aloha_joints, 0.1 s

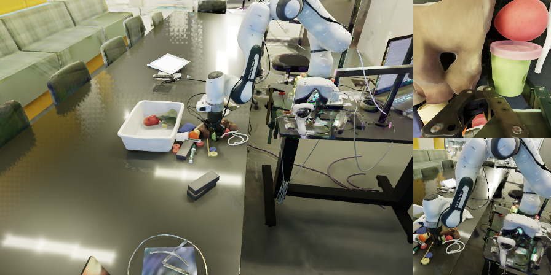R joints 24 48 4 -111 -10 159 -19, 512 292 22, 0 0 -100, -82 57 0, 39. Camera 386 1437 833, 12 -81 -58, -99 -14 0
[0.426, 0.843, 0.074, -1.941, -0.170, 2.782, -0.331, 0.44]

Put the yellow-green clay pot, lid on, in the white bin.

[0.427, 0.843, 0.075, -1.937, -0.168, 2.774, -0.330, 0.00]
